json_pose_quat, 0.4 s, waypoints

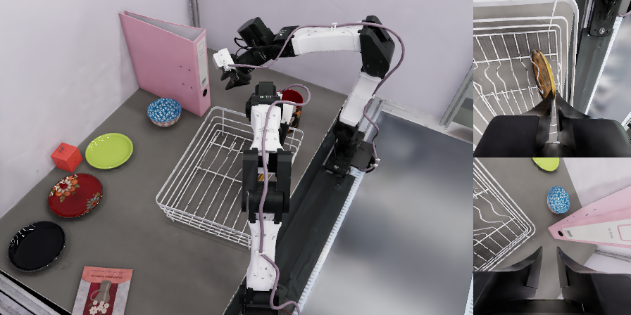R 402 -226 196, 66 45 -61, 75 -50 44, 32. L 154 -83 136, -13 -42 -90, -99 -5 16, 7. Camera -107 614 1031, 31 -55 -78, -87 -49 0
{"right": {"position": [0.402, -0.226, 0.196], "rotation": [0.004, -0.745, -0.499, -0.443], "gripper": 0.032}, "left": {"position": [0.154, -0.083, 0.136], "rotation": [0.204, 0.717, -0.659, 0.100], "gripper": 0.007}}

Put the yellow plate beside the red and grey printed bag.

{"right": {"position": [0.401, -0.226, 0.196], "rotation": [0.002, -0.741, -0.505, -0.443]}, "left": {"position": [0.149, -0.074, 0.216], "rotation": [0.276, 0.719, -0.633, 0.083], "gripper": 0.000}}
